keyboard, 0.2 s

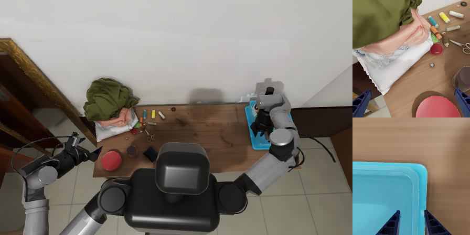R 486 1062 386, 12 94 -32, -99 10 -8, 31. L -411 932 298, 35 59 73, 91 -1 -42, 103. Camera 1136, 1 90 43, 100 -1 0

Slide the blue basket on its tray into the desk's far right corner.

R> r12
